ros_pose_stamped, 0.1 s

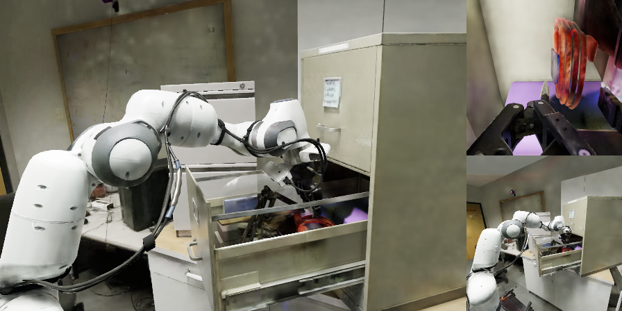R 677 -272 294, 20 -18 -96, 68 73 0, 56. Camera -173 -556 680, 81 54 -23, 54 -84 -5
pose: {position: {x: 0.6773, y: -0.2718, z: 0.2935}, orientation: {x: 0.363, y: 0.922, z: -0.048, w: 0.127}}
gripper: {position: 0.0557}

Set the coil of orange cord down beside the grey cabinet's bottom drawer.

pose: {position: {x: 0.6837, y: -0.2766, z: 0.2773}, orientation: {x: 0.339, y: 0.931, z: -0.040, w: 0.127}}
gripper: {position: 0.0556}
